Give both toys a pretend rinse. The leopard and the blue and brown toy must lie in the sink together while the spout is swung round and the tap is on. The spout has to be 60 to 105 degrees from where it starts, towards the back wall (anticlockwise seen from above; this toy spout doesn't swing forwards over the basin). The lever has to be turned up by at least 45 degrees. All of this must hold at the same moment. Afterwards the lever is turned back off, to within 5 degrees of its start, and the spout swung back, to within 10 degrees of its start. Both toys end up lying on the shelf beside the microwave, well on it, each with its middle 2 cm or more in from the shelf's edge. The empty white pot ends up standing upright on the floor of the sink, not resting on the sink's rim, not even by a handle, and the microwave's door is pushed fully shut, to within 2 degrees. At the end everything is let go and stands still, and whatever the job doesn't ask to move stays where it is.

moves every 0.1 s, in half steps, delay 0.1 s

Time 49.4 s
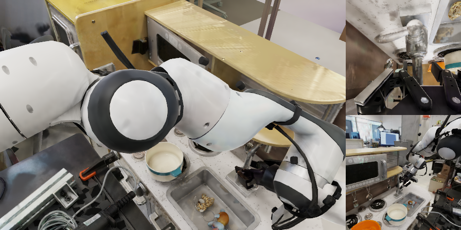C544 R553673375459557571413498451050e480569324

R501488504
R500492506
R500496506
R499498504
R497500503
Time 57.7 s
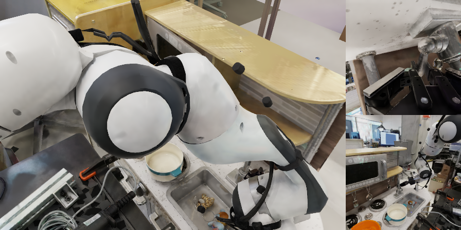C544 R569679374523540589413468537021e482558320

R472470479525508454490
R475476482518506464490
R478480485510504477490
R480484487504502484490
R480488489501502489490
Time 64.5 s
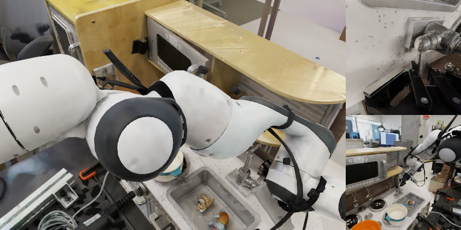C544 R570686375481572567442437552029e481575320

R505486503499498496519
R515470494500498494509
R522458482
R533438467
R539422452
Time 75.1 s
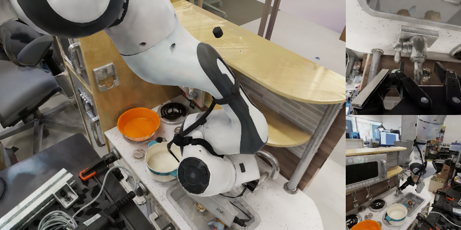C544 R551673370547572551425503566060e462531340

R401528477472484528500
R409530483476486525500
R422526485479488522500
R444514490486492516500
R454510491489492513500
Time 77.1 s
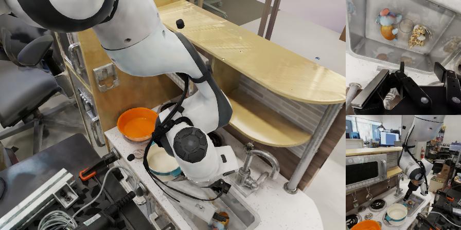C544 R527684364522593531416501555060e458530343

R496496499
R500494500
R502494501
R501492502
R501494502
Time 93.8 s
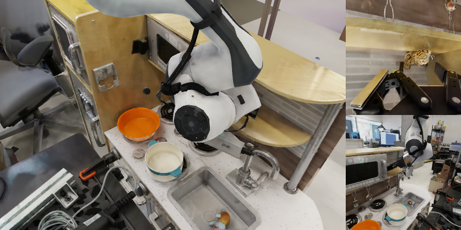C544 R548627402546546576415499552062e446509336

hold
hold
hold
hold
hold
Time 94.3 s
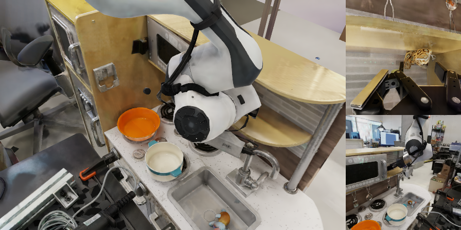C544 R549627402546545576414500552062e446509336

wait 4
R483488475
R469476452
R457462431
R457458437
R447458433
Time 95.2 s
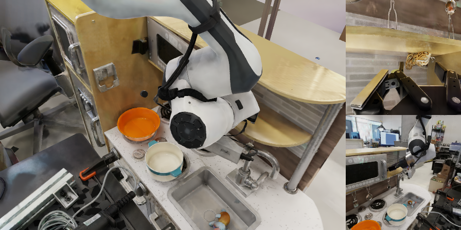C544 R546626395547546575415500553062e445506333

R436466430
R428474422e462444450
R438478436e465454460
R443498434493494504506
R448518437485494506506
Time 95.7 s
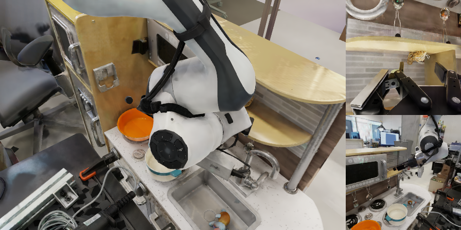C544 R539624382548546575415501553063e442499327

R451534432480494509505
R463526448483496507500
R478540456475496509500
R492554461468496511500e494518531
R499564465464496514500e497528542
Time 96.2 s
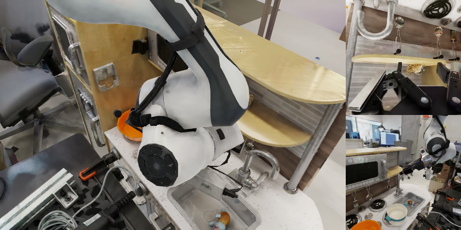C544 R533631372544555571414503551068e441499327

R507580465460498515500
R516592465459500517500
R520592468459500517500
R524596465458500515500
R524598465457502516500
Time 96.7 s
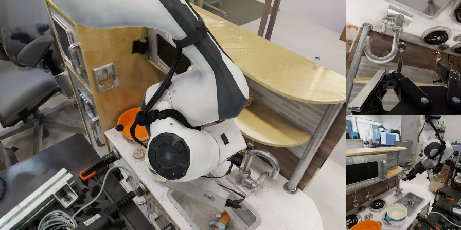C544 R533644365538572558412508548068e442505334

R522592467458502515500
R523594469457502516500
R524596467457502516500
R527590468458504513500
R528592466457504511500
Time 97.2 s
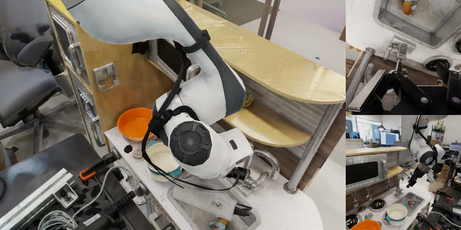C544 R534660358529587540410510543068e445516343

R530592465459504511500
R533586467461504508500
R531564475472506505500
R532552479476506502500
R531542484478506502500
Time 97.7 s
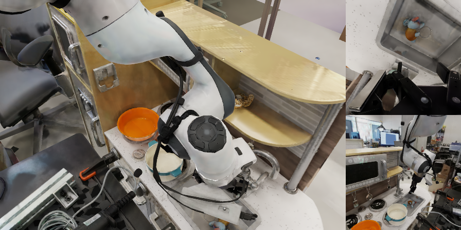C544 R535675353522595522409512540068e447528350

R529536486480506501500
R528532488482506501500
R527528491485506500500
R525524493487506497500
R526520495487506497500
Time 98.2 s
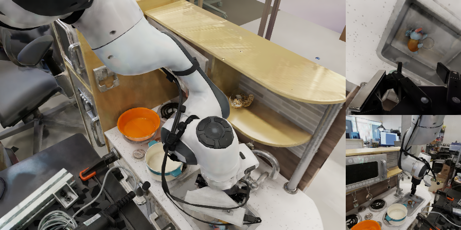C544 R536681350519597513409512539068e448535352

R526518495487506497500
R524516496487506497500
R524512498489504497500
R524506498492504494500
R523502500494504493500
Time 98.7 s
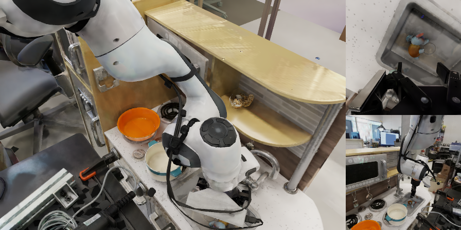C544 R537684349517598509408512538068e449539353

R523498502494506493500
R522496505496506493500
R522494505496506493500
R522494505497504495500
R516496504497504497500
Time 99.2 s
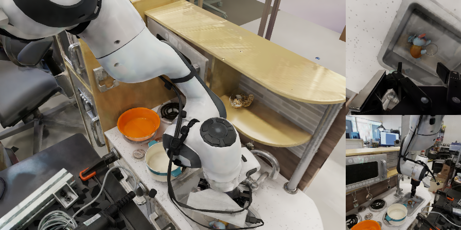C544 R538684348519598508409514539068e449540353

R509500504
R504502501
hold
hold
hold
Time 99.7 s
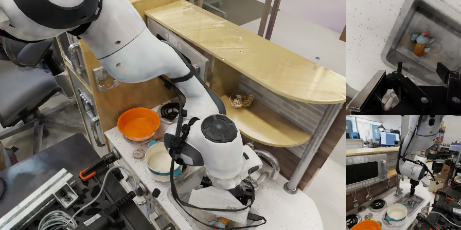C544 R540684349520598506410516540068e449541354

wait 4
R502528499
R504558501
R506578500
R510598497
R512606497
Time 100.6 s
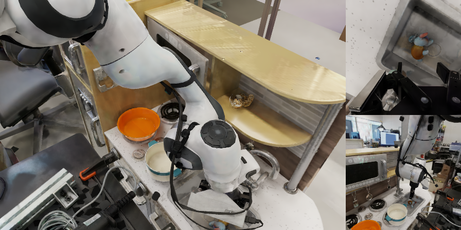C544 R539692349518598506410514540068e451546354

R514588498
R515572500
R515556502501496496500
R514542505501496496500
R514532505503496495500
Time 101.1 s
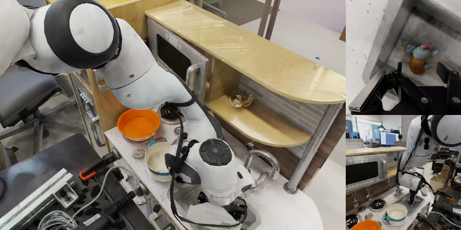C544 R539705348518598505410515541068e454557354

R511524503
R509520502
R509514502
R509510502
R506506500501496498460
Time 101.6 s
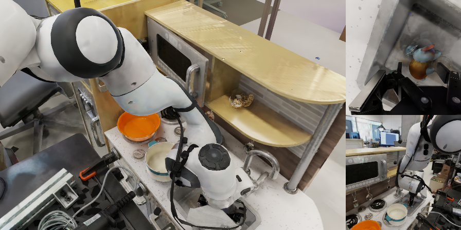C544 R539708349519598505410515541068e454561353

R506504500501496498460
R504504501501496498460
R504502501501496498460
R504502499502498499460
R502502499502498499462
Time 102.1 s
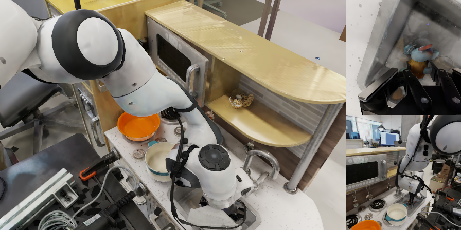C544 R540708349520598506410516540037e454561353

R502502499502498499463
R500504500500500500464
R498502501500500500464
hold
hold
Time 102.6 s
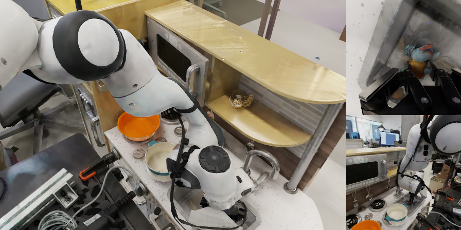C544 R541708349520598506410516540036e454559353

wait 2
R498494501
R498486501
R498450501
R498414501
R498378499
R493354498
R483380498
R472416497502502508490
R467452492501504510490
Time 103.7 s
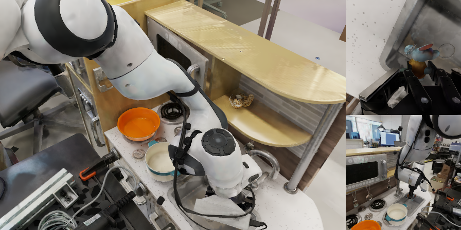C544 R544692350524597507410520538036e452550354

R468474488501502510490
R474482488498502509490
R478482493500502506490
R485480498500502506490
R490482503
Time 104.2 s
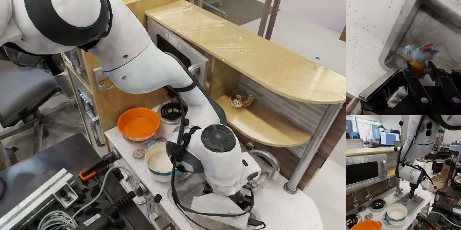C544 R541691349521598506409517539036e451546354

R495488503
R498494501
hold
R503504497
R504506499
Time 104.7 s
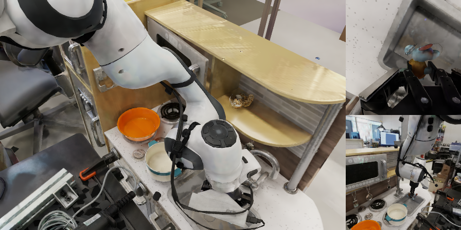C544 R540688349519598506409515539036e450543354

R504506501
R506504500
R506504500
R506504500
R506504500
R506504500
R510466508515502494490
R514428515530502488490
R516390521543502484490
R512360524551500482490
R507344525556498483490
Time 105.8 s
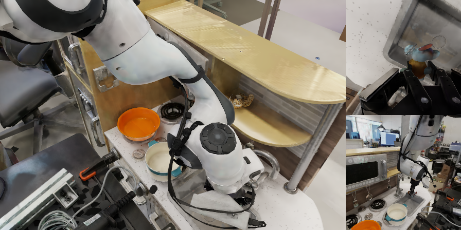C544 R544680351526595519411515543035e451536350

R501336527556498483490
R495338526555498481490
R488344526553500482490
R484348525553500482490
R485350522553500480490
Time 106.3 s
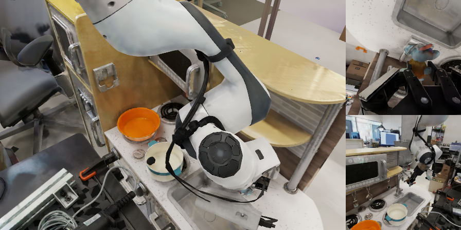C544 R548654356535580548413509548035e451516338

R487350522553500480490
R491350519552500478490
R496350524552502478490
R499352529552502478490
R511378543542502481490
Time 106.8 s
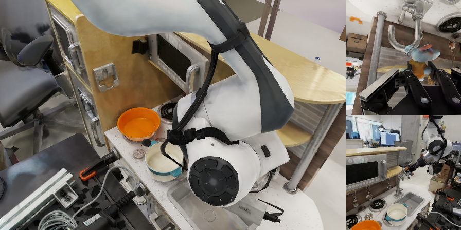C544 R550629361542557571414502550035e448503326

R521404555533502483490
R525432557524502488490
R533464570514502490490
R543488578509502494490
R547504577505502495490
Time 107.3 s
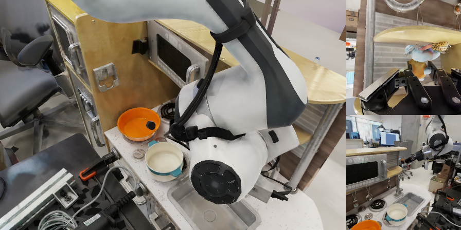C544 R555614371546541579414500550035e447500323

R550518572
R549526561
R545528552
R540528543497506503490
R534524535497506503490
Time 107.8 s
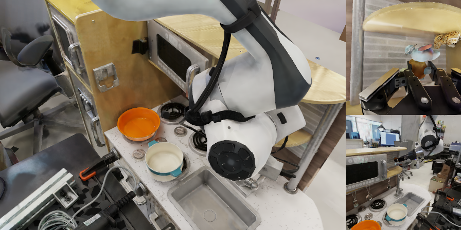C544 R562614382545539580413500549035e450505328

R530522527496506501490
R524518521496506501490
R519522516496506501490
R516526512496508501490
R513530511498508501490
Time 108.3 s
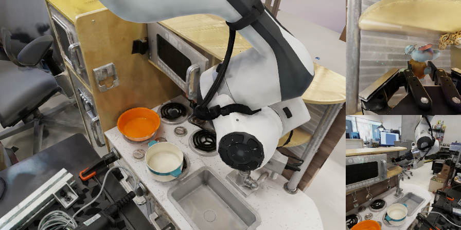C544 R565616386545539580413500549035e451508330

R513532511499506502490
R511530510498506501490
R510522508498506501535
R510516506498506501535
R507512504498506501535
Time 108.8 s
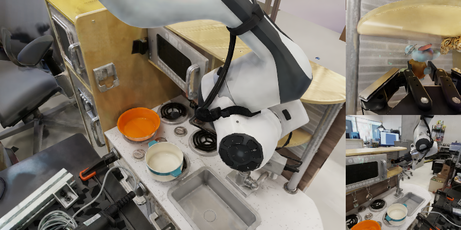C544 R566619387545540580413500549043e452510332

R507510504498506501527
R507512502498506501517
R505512503498504501508
R502510501
R502506499
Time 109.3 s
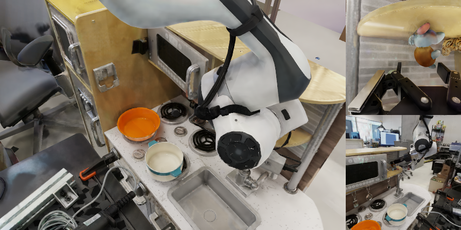C544 R566620387546540579414500551070e453511332

hold
hold
hold
hold
hold
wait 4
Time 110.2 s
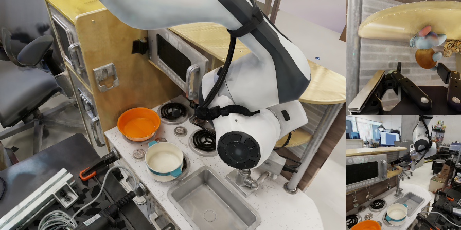C544 R567620387547541578414500551070e453511332

R484488477
R469476454
R453464432
R435460418497500505500
R420458416494500508500
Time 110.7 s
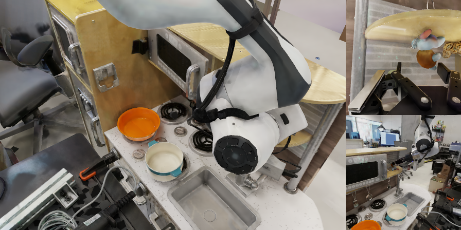C544 R565619380548542577415501552070e451508329

R408462419492500508500
R393474446488500511460
R379484472487500512460
R372494492487498512460
R370498507487498512460
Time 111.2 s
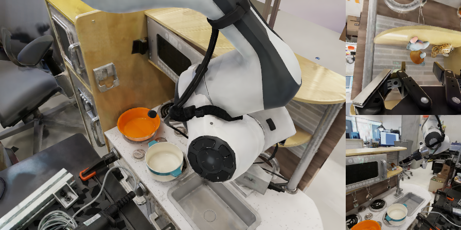C544 R551617371547550572416501554046e444497322

R375502512487500512460
R380502515488502511465
R411498509494502508475
R414498510494502508485
R414500510492502508500
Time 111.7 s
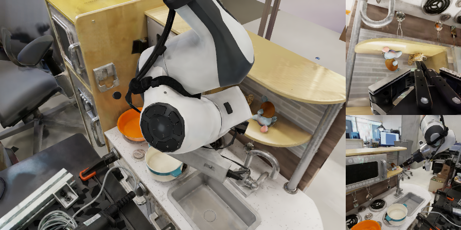C544 R533619375544559568416501554000e435492319

R405504517490504509500
R399502533490502509500
R398502543488502509500
R403500548488502511500
R411500554488502511500
